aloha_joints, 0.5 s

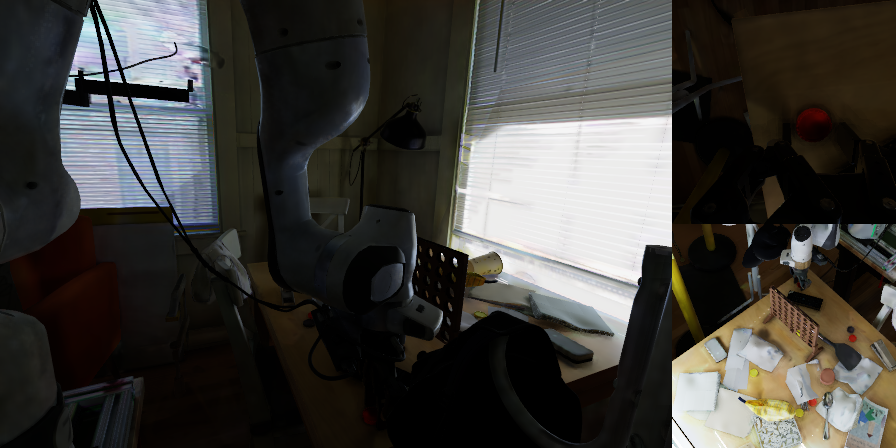R joints -21 24 17 -143 -30 164 33, 453 16 10, 0 0 -100, 15 99 0, 49. Camera 182 -374 431, 43 88 -22, 90 -43 2
[-0.365, 0.420, 0.302, -2.494, -0.515, 2.857, 0.578, 0.56]

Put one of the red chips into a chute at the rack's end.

[-0.376, 0.410, 0.314, -2.504, -0.504, 2.854, 0.567, 0.01]
